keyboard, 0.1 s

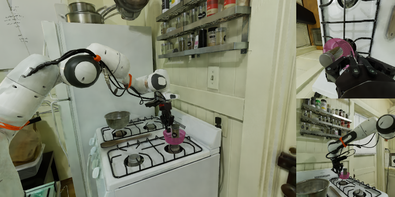R 93 375 808, 6 96 -27, -37 28 89, 12. Camera 468, -1 22 98, 100 6 0

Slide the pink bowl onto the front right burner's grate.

> x12
